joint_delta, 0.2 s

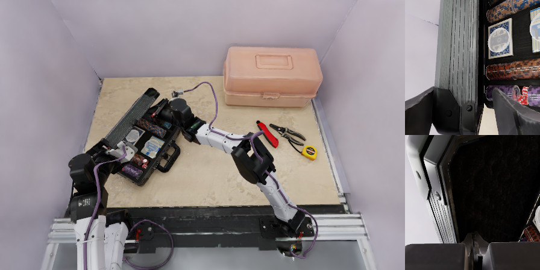R joints 48 136 107 23 -13 88, 407 250 204, 48 87 -12, -7 -10 -99, 0. L joints 13 30 36 -28 15 56, 249 341 217, 92 -7 -39, -34 -62 -70, 67. Camera -83 7 925, 47 0 -88, -1 -100 -1

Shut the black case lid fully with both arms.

R503521508514517499500 L489500500469509489499
